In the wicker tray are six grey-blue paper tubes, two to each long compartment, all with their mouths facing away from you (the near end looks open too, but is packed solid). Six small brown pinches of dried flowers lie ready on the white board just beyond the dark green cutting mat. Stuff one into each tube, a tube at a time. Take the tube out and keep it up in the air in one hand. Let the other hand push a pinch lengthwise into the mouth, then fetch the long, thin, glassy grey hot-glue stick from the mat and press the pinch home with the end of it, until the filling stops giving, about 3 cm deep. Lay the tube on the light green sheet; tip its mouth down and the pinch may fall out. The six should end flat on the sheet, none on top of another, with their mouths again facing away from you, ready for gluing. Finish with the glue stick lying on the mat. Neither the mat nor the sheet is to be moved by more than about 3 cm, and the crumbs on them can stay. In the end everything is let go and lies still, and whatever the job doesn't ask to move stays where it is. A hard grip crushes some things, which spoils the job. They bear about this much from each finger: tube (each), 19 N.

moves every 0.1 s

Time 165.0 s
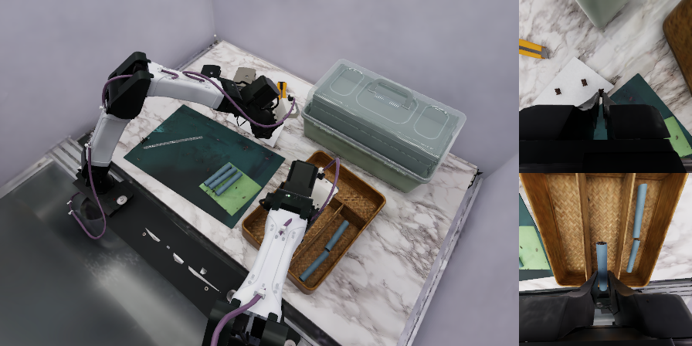C558 R521683319526592530575500434016 L507698408555581522520513403004

R498463504512480502500 L475450508518521514500
R497469517515477502500 L473449510518522513500
R497479533516476502500 L473449511518522512500
R498486544518476502500 L473449512518521512500
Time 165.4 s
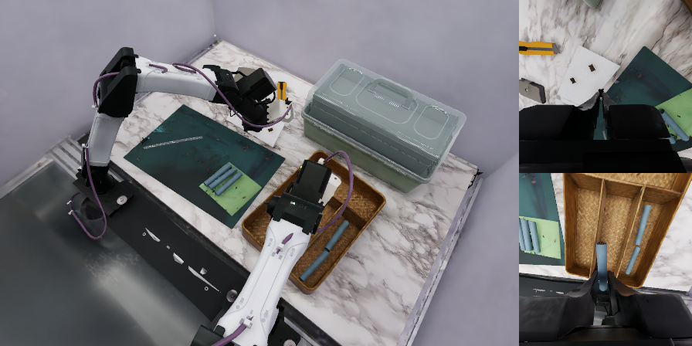C558 R520675322517588545585510448017 L499691410546586523498527404004

R500489542516480500500 L481455511514516508500
R503489548518481499500 L481456512514516507500
R504487552520482499500 L481457512514516508500
R505487548519484498500 L483460511512514506500
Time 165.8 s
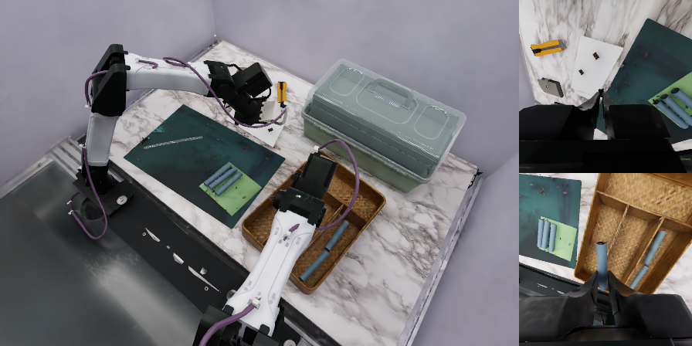C558 R519675332506582557591519464017 L493686411540588525481535408004

R506486552520483498500 L480458511513515507500
R505484555522482498500 L479457512514516507500
R506484550520485498500 L481460511512514506500
R505484552522484498500 L478460511513515508500
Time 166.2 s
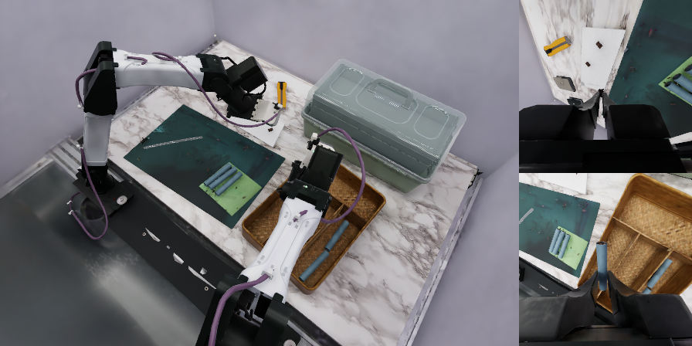C558 R519675344496574567595525479017 L488679413537589529466541415004

R505482554524483498500 L475463511513515510500
R505482549522484498500 L477468511512513509500
R504482552523483498500 L474467511512514510500
R501481554524481498500 L471466511513516511500
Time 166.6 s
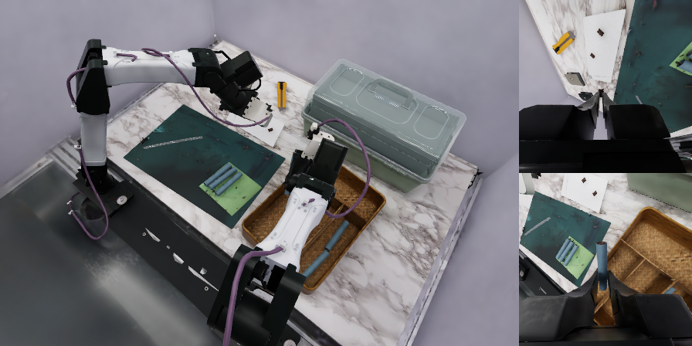C558 R520675355485564575595529494017 L484674414533589533453545424004

R501481546522484498500 L473470510511513509500
R497482548524483498500 L470470510512514511500
R493482549525481498500 L469470512513515513500
R494482542522484497500 L473476511511513511500
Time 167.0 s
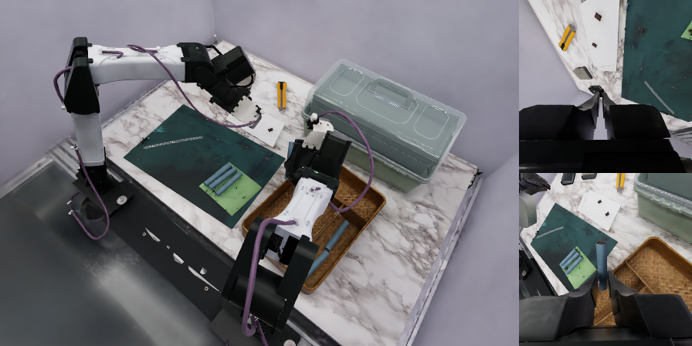C558 R519674367474552582594531511017 L478668416529588537439547436004

R489484544523483498500 L473475510512514512500
R482482544525481498500 L474474509513515513500
R483482537522483498500 L478477508511512511500
R478485538523482498500 L481475505512513512500
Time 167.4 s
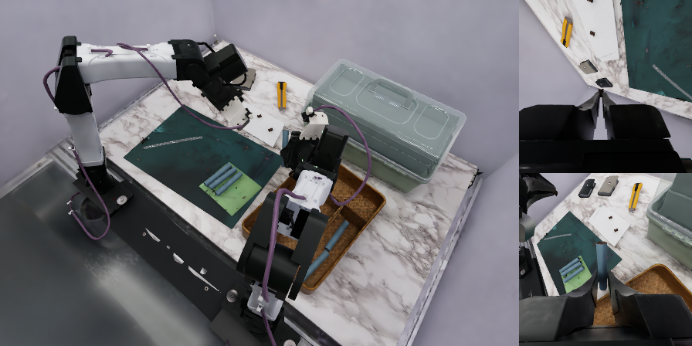C558 R516675377462539584591530527017 L473664418526587542428546448004

R475484538525481499500 L483475502513515513500
R478483533522484499500 L485479501511512511500
R472486533522483500500 L489478497511514512500
R469486532523483500500 L492477494512515513500
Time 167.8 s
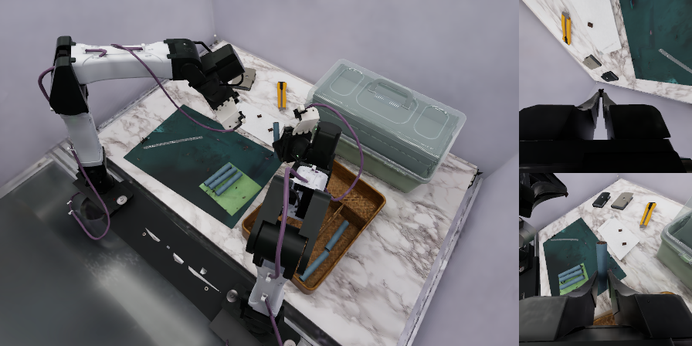C558 R510675385450527583586526543017 L471661418522585547419543461004

R472484529522485499500 L494479495511513511500
R468488529522484500500 L497478493512514512500
R466488528523483500500 L500476492513515512500
R472486526521485500500 L500477494512513511500
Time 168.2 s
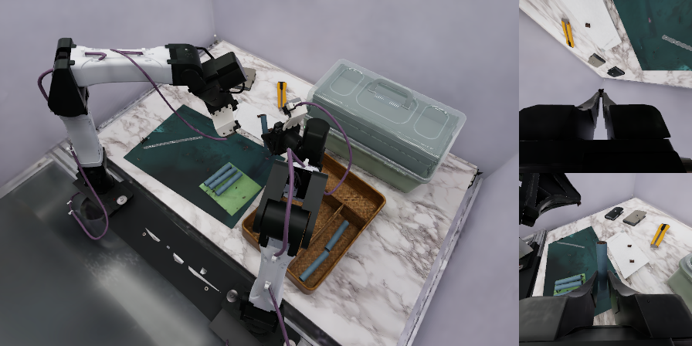C558 R501676394439513578579520558017 L472659415519583552410536475004

R467488526522484500500 L506477491512514511500
R465489525522484501500 L510476490513514511500
R470488522521486500500 L511477492512512510500
R470491520519486500500 L513481491512512511500
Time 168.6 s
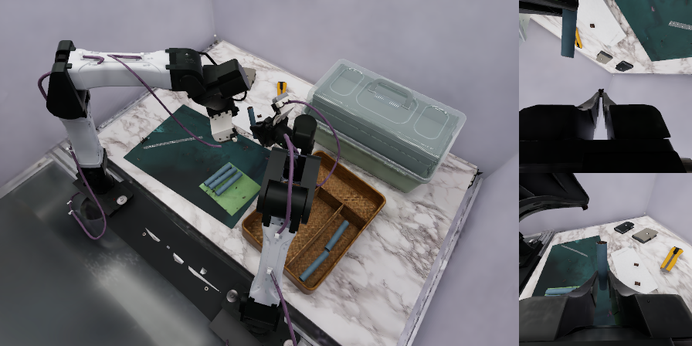C558 R492677402429501570570511571017 L476655411520580557406531490004

R474491515517487500500 L512487493511510512500
R477489516517489500500 L510488494510509512500
R478492513515490501500 L509488495509509510500
R482495508511492501500 L506487497508507508500
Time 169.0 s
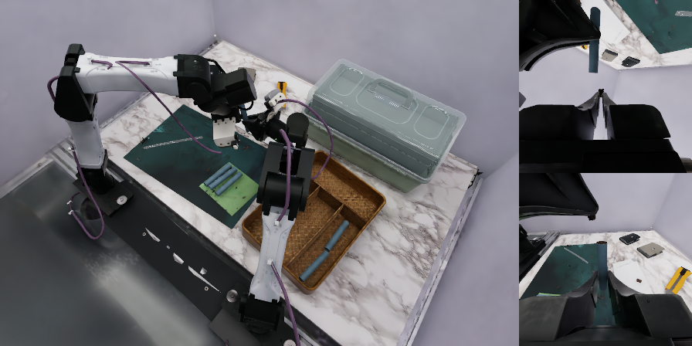C558 R486675407422492562562503579017 L480654408519577561403524500004

R488496504508495500500 L503492500506505506500
R493495501506497500500 L502496501505503504500
R496495500505499500500 L502500502504502504500
R497496501504500500500 L502502501503502503500
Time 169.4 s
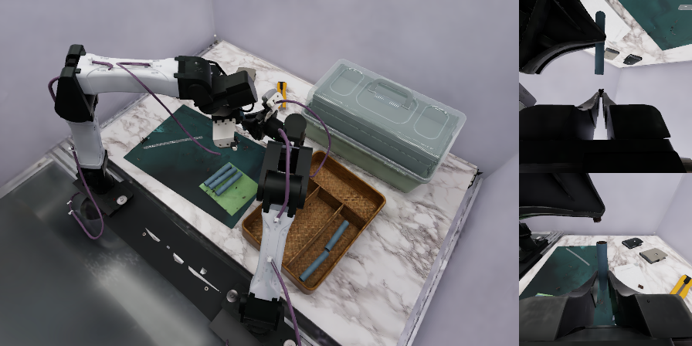C558 R485675407419490558559500581017 L480654407519576562403522502004

R497498501 L502506501503502503500
R497499502 L502508501503502503500
R497500501 L501508501503502504500
R498501502 L501504501503501503500
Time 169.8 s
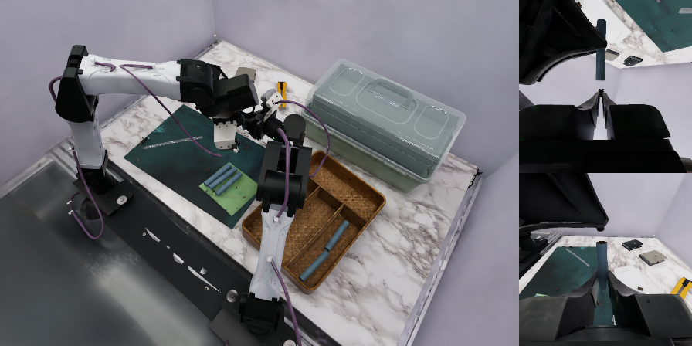C558 R484674407419489558558498581017 L481656407519576562403522503004

R499501502 L501502501503501503500
L500501501503501503500
R501499501 L499501501503501503500
R501499501 L499500502503501503500
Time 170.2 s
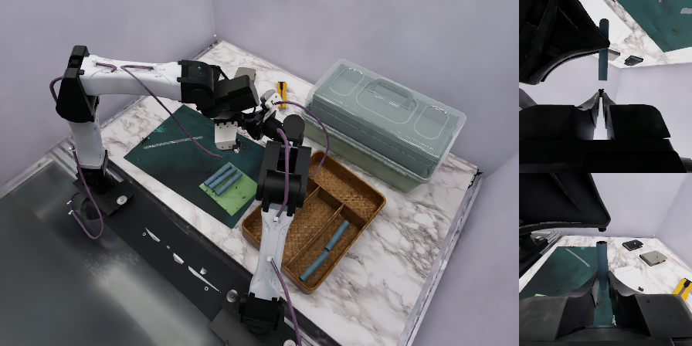C558 R484675407419489557558497581017 L481656407519575563403522503004

R501499501 L498501501502501503500
R501499501 L499501501501501503500
hold
hold
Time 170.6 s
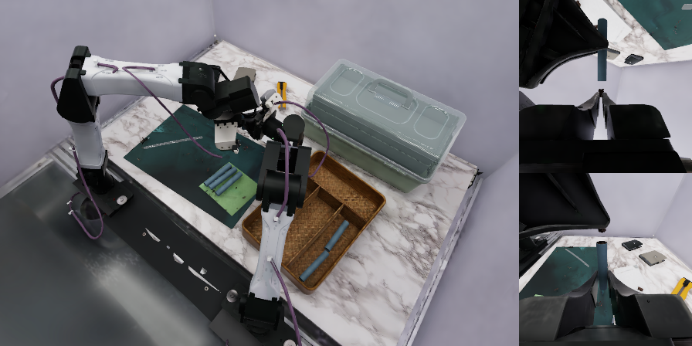C558 R484674407419488558559498581017 L481656407518575564402521504004

hold
L498499500
L498499500
hold
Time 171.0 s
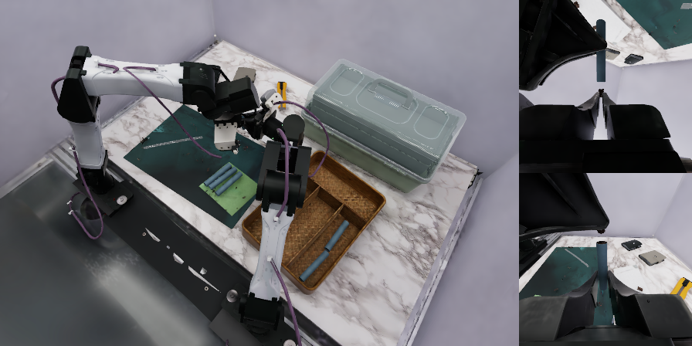C558 R484674407420488558559498581017 L481657407518575564402520504004

hold
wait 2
L500501501
L500503501
L500506501
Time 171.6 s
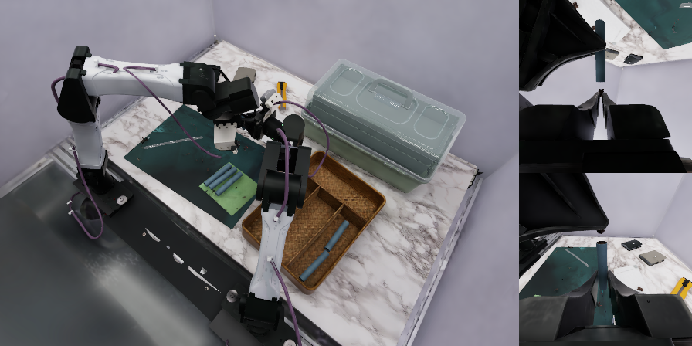C558 R484674407420488558559498581017 L481657407517575564402519504004

L501508501
L502508500
L503506500
L504506500
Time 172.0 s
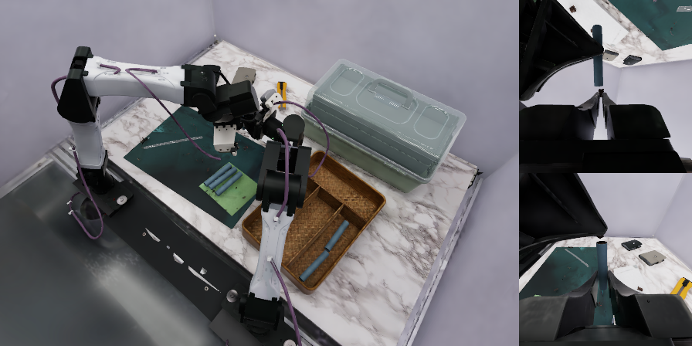C558 R484674407420488558559498581017 L480659407517575563402518504004

L504507500
L504507500
L504508500
L504507500
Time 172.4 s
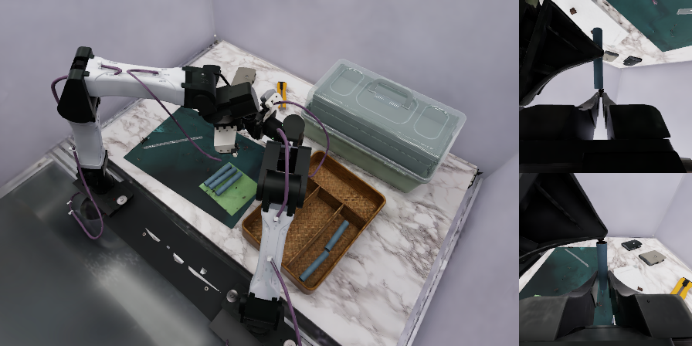C558 R484674407420488558559498581017 L481660407517575564402518504004

L504505500
L503504500
L503505500
L502504500
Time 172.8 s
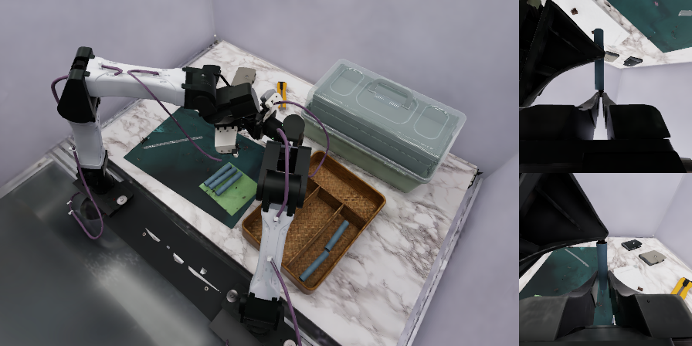C558 R484675407420488558559498581017 L481660407518575564402519504004

L502503500
L501502500
hold
hold
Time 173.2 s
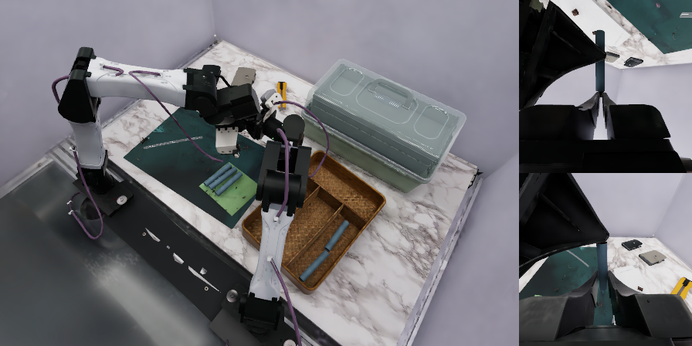C558 R484675407420488558559498581017 L482661407518575564402520504004

hold
hold
L499497500500500500524
L498493500500500500524
L497486501500500500520
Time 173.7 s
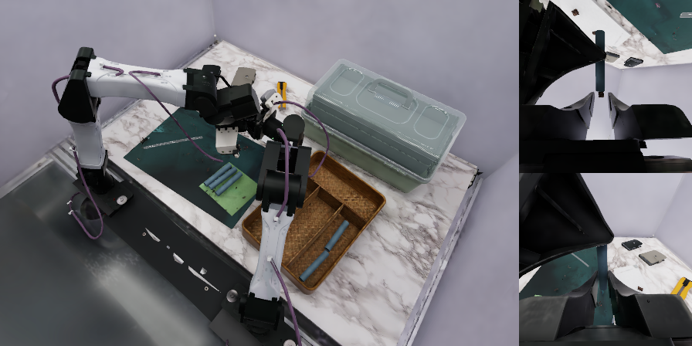C558 R484675407420488558559498581017 L481661407518575564402520504027

L495479502
L495472502
L495465503
L484465507497496495500
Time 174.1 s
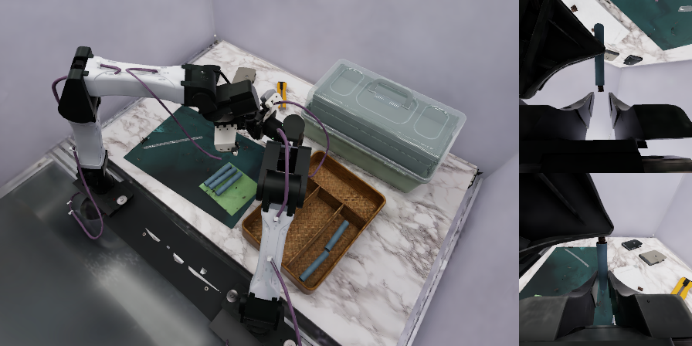C558 R484675407420488558559498581017 L481658407517575564402519504028

L472468511493492492500
L466480510488487488500
L463488509485483483500
L465500504483481481500
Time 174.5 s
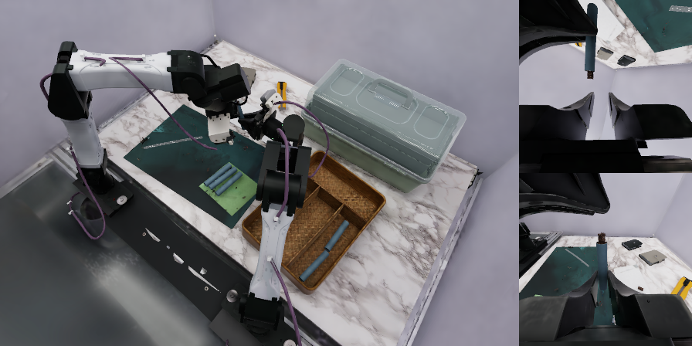C558 R484675407420489558559498581017 L473654410517579559404526493028

L468511500482481482500
L474513499482481480500
L476511500482480478500
L477508500482479477500
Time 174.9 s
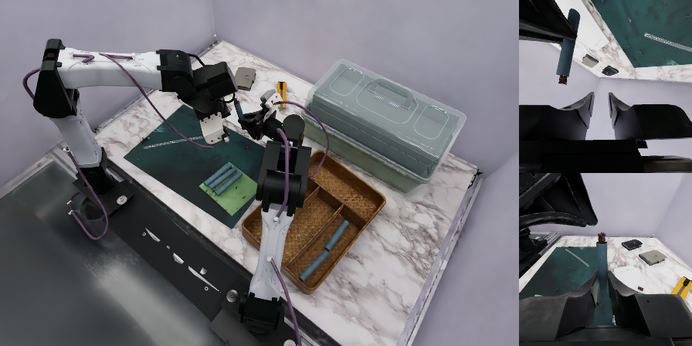C558 R484675407420489558559498581017 L464661411516585550410533472028

L479507500482479476500
L480507499482479476500
L480509498482480476500
L482509498482480476500
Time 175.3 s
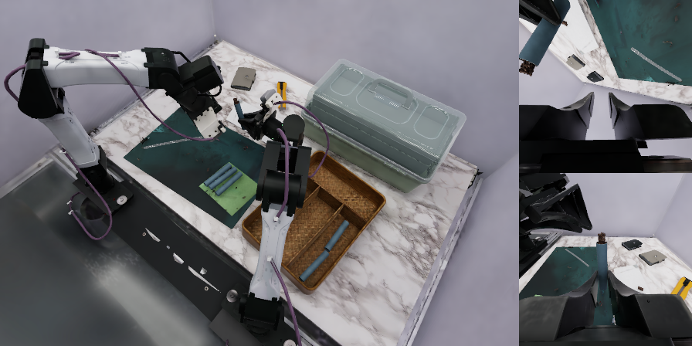C558 R484675407420488558559498581017 L455667412520589540423540450028

L484509498482480476500
L486509498482480476500
L488511498482480476500
L489512497483481476500
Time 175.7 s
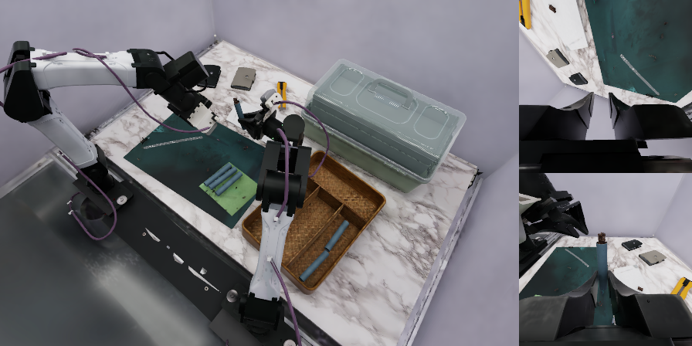C558 R484674407420488558559498581017 L448673412526591531441541430028

L492512497483481475500
L494511496483481475500
L496511497483481475500
L498511497483481475500
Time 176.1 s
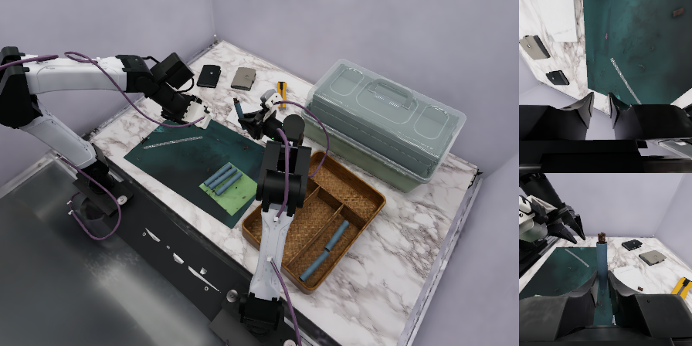C558 R484674407420488558559498581017 L441681412534591524462537415028

L500512497483481475500
L501512496483482475500
L503512497484482474500
L504512497484482474500
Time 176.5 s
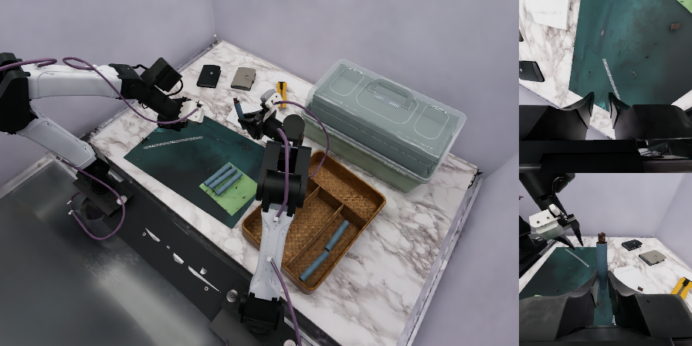C558 R484674407420488558559498581017 L436690411543589518485526405028

L505511498485482474500
L507508499486483475500
L509504500488485476500
L510499501490488478500
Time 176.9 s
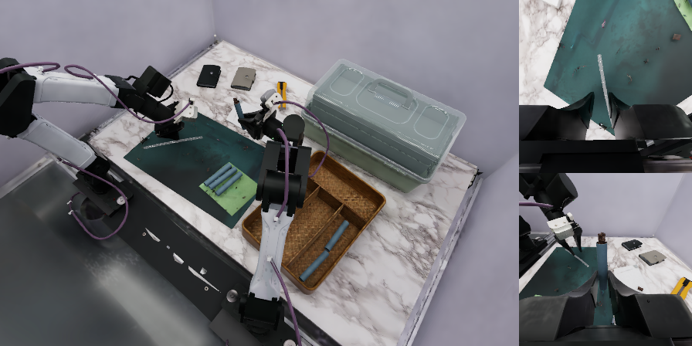C558 R484674407420488558559498581017 L432698409552584515506513401028

L513493502494492481500
L513491502495494483500
L512491502496495484500
L509492502496495485500
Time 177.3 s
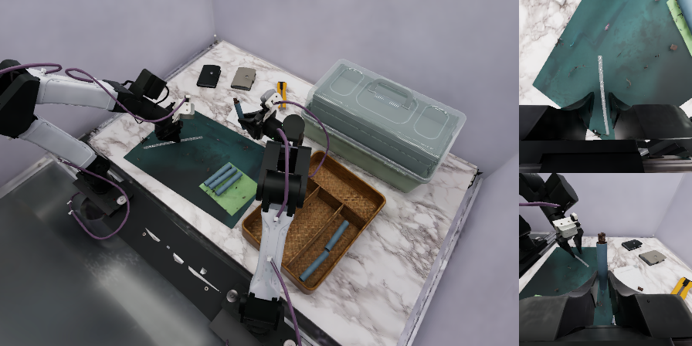C558 R484674407420488558559498581017 L432700409558580514515507401028

L507494502496495486500
L508493502496495487500
L508493503496495487500
L509492503497496488500
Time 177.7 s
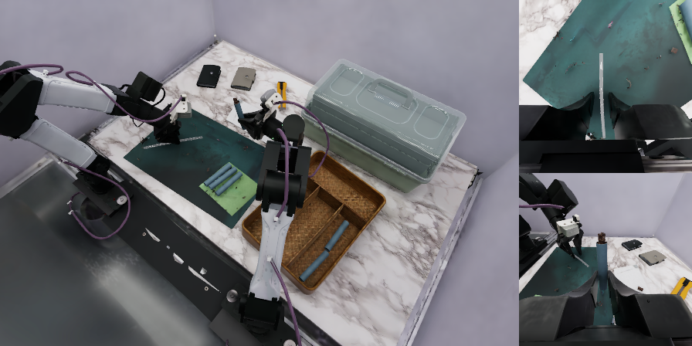C558 R484674407420488558559498581017 L431702409561578515521502402028

L509491502498498490500
L510490502499500491500
L510489502499500492500
L509490501499501493500
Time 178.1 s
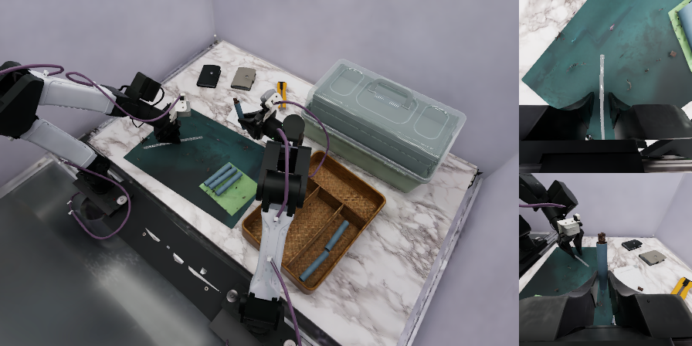C558 R484674407420488558559498581017 L432702409563576515523500403028

L508490501499500493500
L507491501500501494500
L506492502501500495500
L504494501501500497500
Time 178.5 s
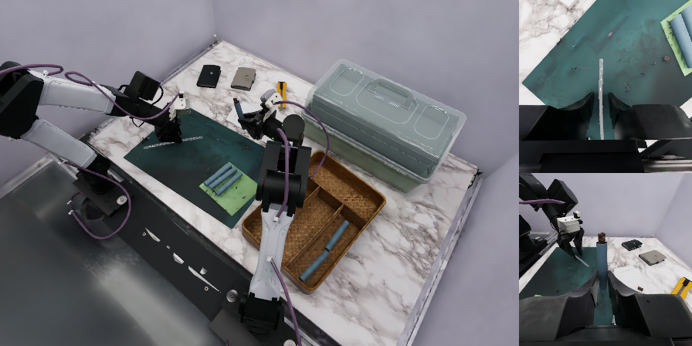C558 R484674407420488558559498581017 L433701409566573514523498403028

L502496501
hold
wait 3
L499505501
L499509501
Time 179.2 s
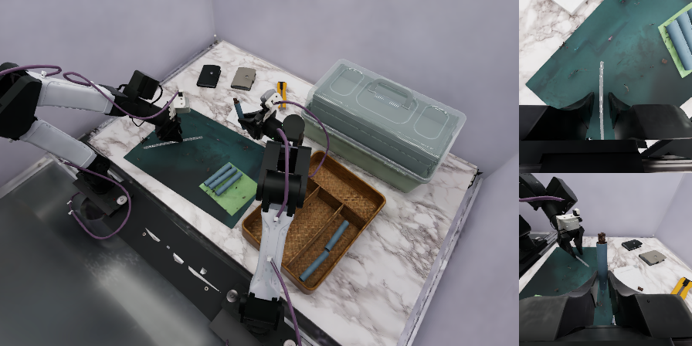C558 R484674407420488558559498581017 L434700410568572515523499403028

L499512501
L498515501500501501500
L498515501
L499514502
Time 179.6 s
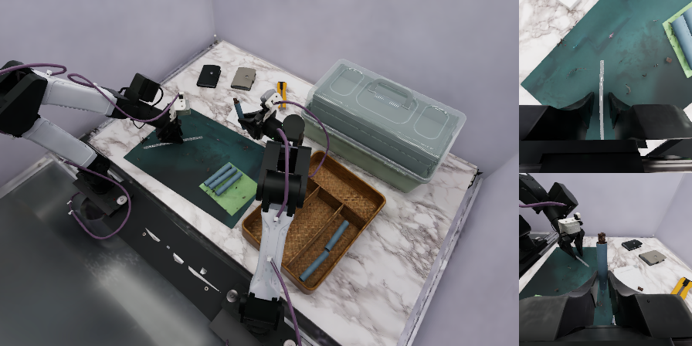C558 R484674407420488558559498581017 L434703410568572515523498403028

L500513501
L500510501
L500508500
L500505500
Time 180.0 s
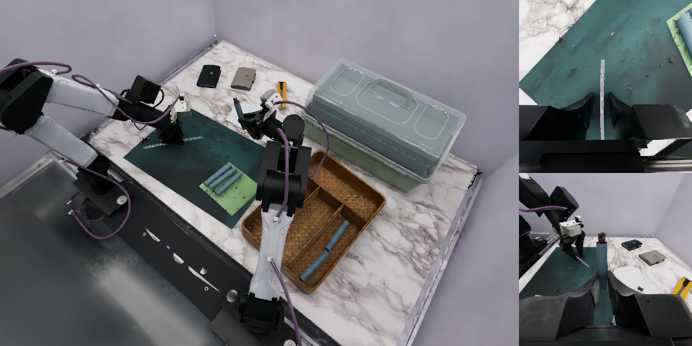C558 R484674407420488558559498581017 L434704410568572515523499403028

L499505500
L499505499
L498506499
L498505499
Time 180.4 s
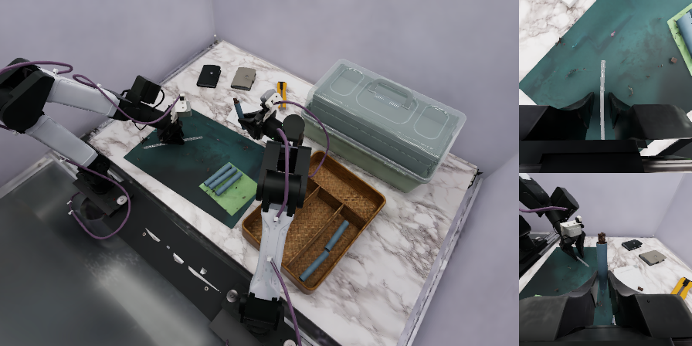C558 R484674407420488558559498581017 L434705410568572515523499403028

L499504499
hold
hold
hold
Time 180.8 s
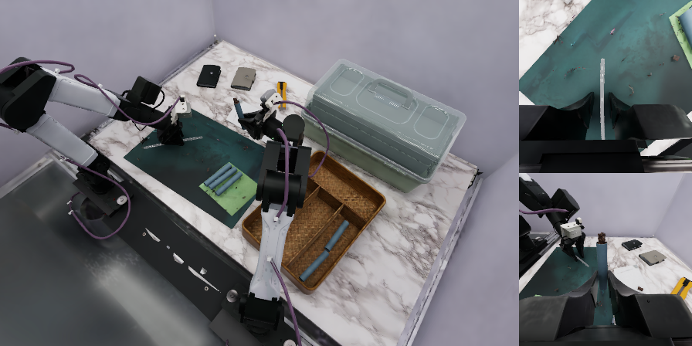C558 R484674407420488558559498581017 L434706410567572515522499403028

hold
L500500500499500500472
L500500500499500500472
L500499500499500500482
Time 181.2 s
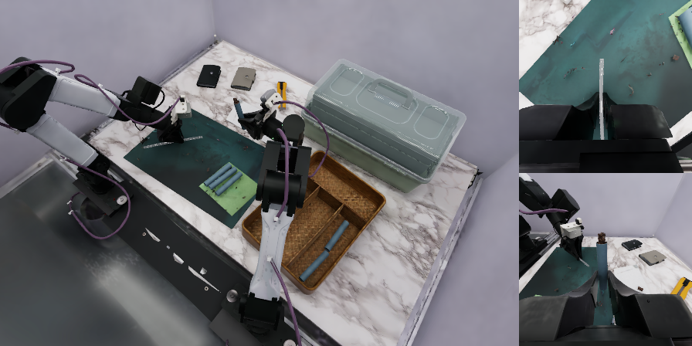C558 R484674407420488558559498581017 L434706410568572514522499402006

L500499500500500500495
L500499500500500500495
L500499500500500500495
L500492500
L500484500
L500471500504504504495
L501458502509509508495
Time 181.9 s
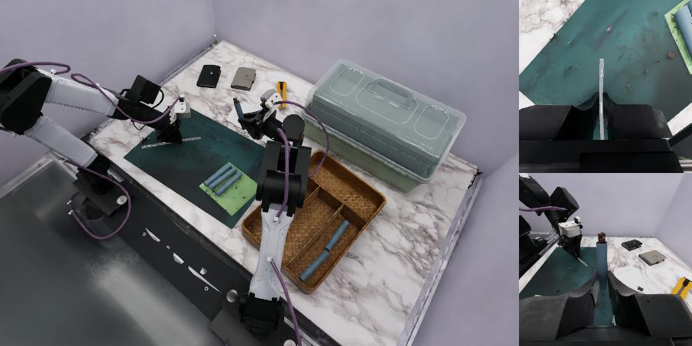C558 R484674407420488558559498581017 L433703409567574513520498402006

L503450505514514511495
L501452503516516515495
L497460499516516518495
L494464498516516520495
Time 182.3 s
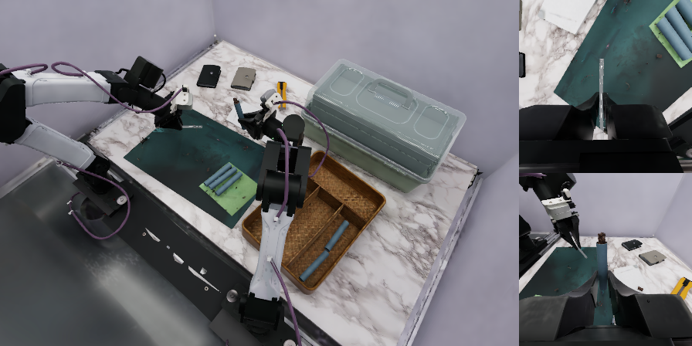C558 R484674407420488558559498581017 L436688411562577513504514401006

L496463499517516520495
L498461502518516520495
L502460503519516519495
L503461504519516519495
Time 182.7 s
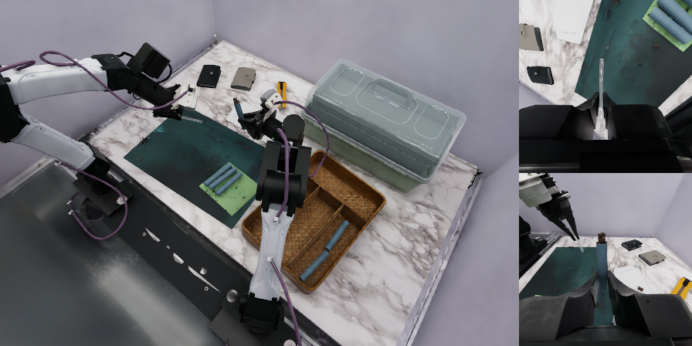C558 R484674407420488558559498581017 L439677410554583516483529406006

L506465504519515520495
L507466505519515521495
L509465506519515520495
L509464507520515520495
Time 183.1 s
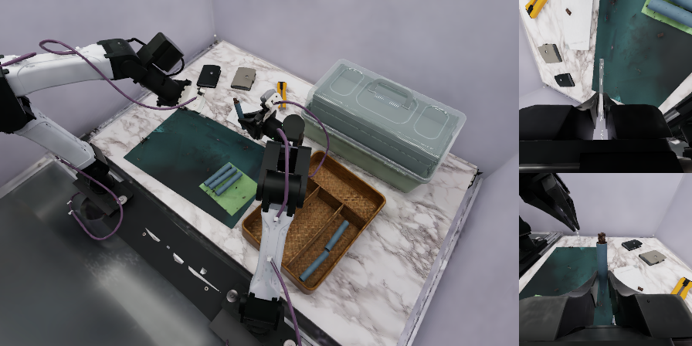C558 R484674407420488558559498581017 L445667411544587520462539416006

L509462507520515519495
L509462506520515519495
L508461507520515519495
L508461507520516519495
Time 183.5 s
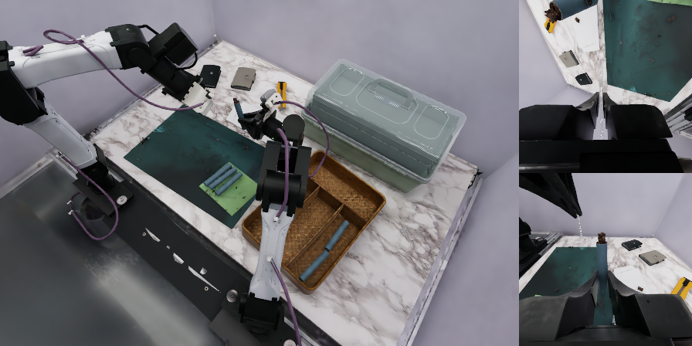C558 R484674407420488558559498581017 L451657411536589527443544431006

L508461507521516520495
L509461506521516520495
L509460506521516520495
L508459506521516520495
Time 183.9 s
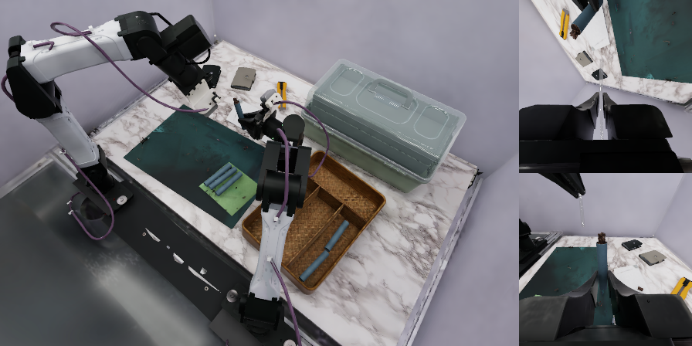C558 R484674407420488558559498581017 L458646412529589536426545450006

L509460506521516519495
L509462505522516519495
L512467504522517520495
L514471502522517520495
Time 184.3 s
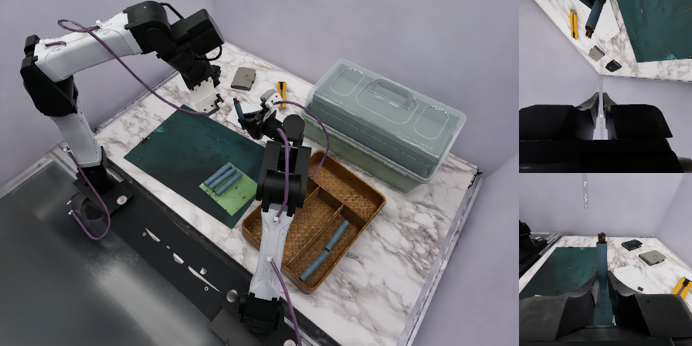C558 R484674407420488558559498581017 L464638412524586545413540471006

L518476500522517520495
L521480498522516520495
L522485497522515518495
L521487497521514516495
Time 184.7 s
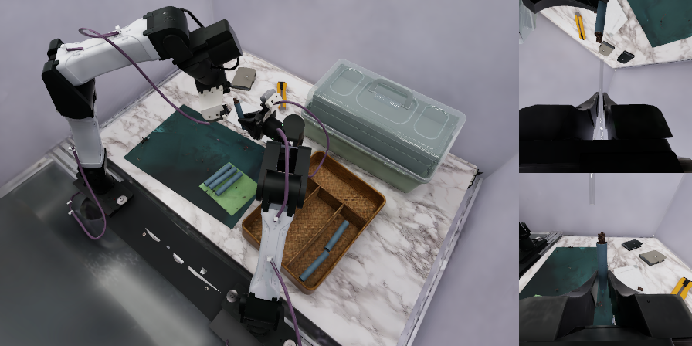C558 R484674407420488558559498581017 L473636410520582554404528492006

L516489498519511514495
L509486501515507509495
L504489502512504505495
L500493503509501503495
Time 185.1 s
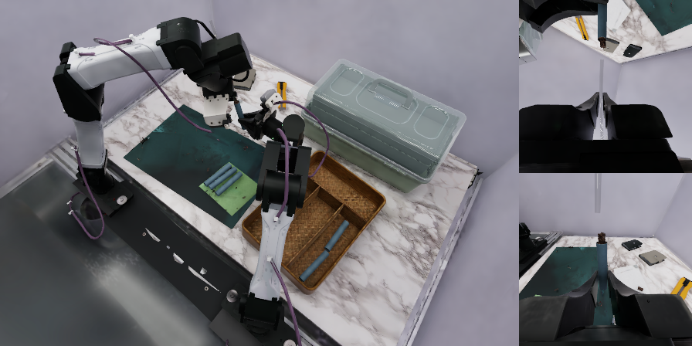C558 R484674407420488558559498581017 L478637409518579558402520503006

L499496502508500501495
L499498501508500501495
L498500501507500501495
L498496500507500500495
